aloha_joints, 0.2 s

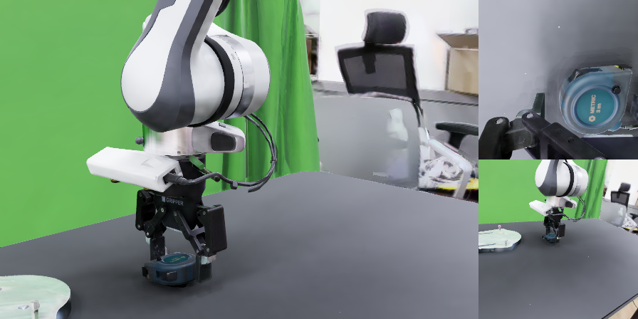R joints 7 36 -2 -116 2 152 86, 590 56 14, 0 0 -100, 99 12 0, 83. Camera -76 522 345, 74 -64 -21, -65 -76 0
[0.124, 0.625, -0.029, -2.027, 0.035, 2.657, 1.506, 0.99]

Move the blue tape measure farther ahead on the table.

[0.126, 0.632, -0.026, -2.017, 0.031, 2.654, 1.498, 0.52]
